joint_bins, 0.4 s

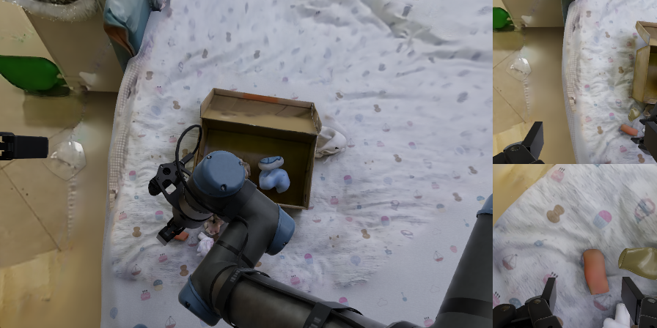R joints -32 -111 -115 -24 102 7, 386 179 100, 0 39 -92, 80 -55 -23, 61. L joints -46 -53 -110 -85 69 39, 377 349 460, 50 -1 -86, 0 -100 1, 88. Camera 118 9 921, 47 2 -88, 5 -100 0

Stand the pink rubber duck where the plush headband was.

128 133 141 63 111 123 181 128 128 128 128 128 128 255
